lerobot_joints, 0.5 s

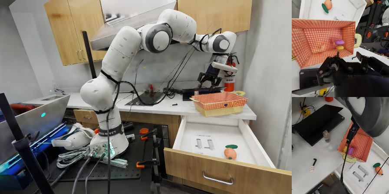R joints 2 40 27 -73 -5 90 -65, 578 273 354, -38 5 -92, -93 -6 38, 71. Camera 268 -541 573, -11 96 -27, 99 8 -13
{"j1.pos": 2.4, "j2.pos": 40.3, "j3.pos": 27.1, "j4.pos": -72.6, "j5.pos": -5.0, "j6.pos": 90.5, "j7.pos": -65.1, "grip.pos": 81}

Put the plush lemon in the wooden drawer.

{"j1.pos": 2.6, "j2.pos": 42.7, "j3.pos": 27.2, "j4.pos": -74.8, "j5.pos": -5.6, "j6.pos": 94.9, "j7.pos": -66.0, "grip.pos": 81}
